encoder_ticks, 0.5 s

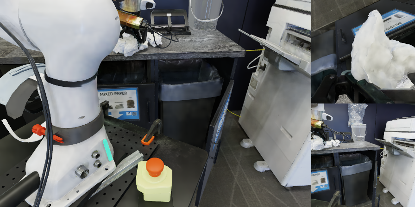R joints 4 -2 17 -147 28 159 -15, 465 189 67, 16 24 -96, -21 96 21, 75. Camera -225 -334 339, 72 41 -56, 49 -87 0
2092,2027,2246,371,2366,3852,1878,75

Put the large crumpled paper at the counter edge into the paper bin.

2056,2096,2187,381,2630,3878,1521,36
